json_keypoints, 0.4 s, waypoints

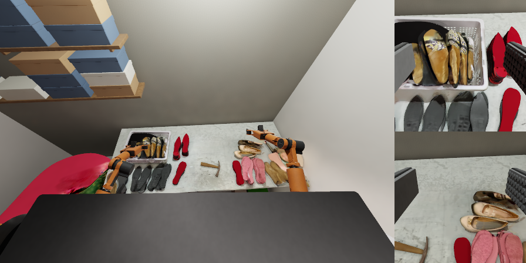R 622 -391 556, 75 2 -66, 1 -100 -2, 72. L 547 388 498, 73 0 -68, 2 -100 1, 73. Base. Camera 56 2 1304, 60 -1 -80, -1 -100 0
{"right": {"points": [532.3, -392.7, 635.5, 621.9, -344.5, 557.0, 622.5, -436.6, 555.2]}, "left": {"points": [459.2, 387.4, 580.2, 547.7, 341.6, 498.8, 546.2, 434.2, 497.9]}, "base": [0.0, 0.0, 0.000]}

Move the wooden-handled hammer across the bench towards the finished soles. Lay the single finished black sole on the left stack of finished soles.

{"right": {"points": [532.2, -392.7, 635.3, 621.9, -344.4, 557.0, 622.5, -436.5, 555.0]}, "left": {"points": [459.2, 387.5, 580.0, 547.7, 341.6, 498.8, 546.3, 434.2, 497.7]}, "base": [20.1, 0.0, 0.000]}
